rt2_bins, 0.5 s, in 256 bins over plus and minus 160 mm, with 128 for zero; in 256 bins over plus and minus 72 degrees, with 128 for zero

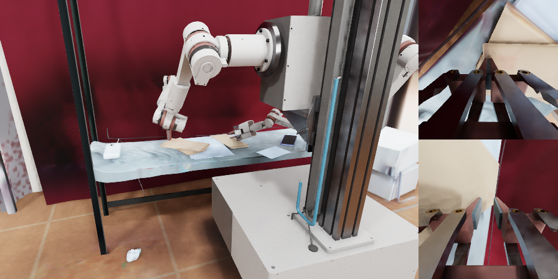R 571 57 32, 85 28 -45, 43 14 89, 21. L 601 418 40, 1 0 -100, -60 -80 0, 0. Camera -807 569 530, 91 -25 -34, -26 -97 0

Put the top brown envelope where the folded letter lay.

0 120 113 126 129 128 130 179 128 128 128 128 128 128 255
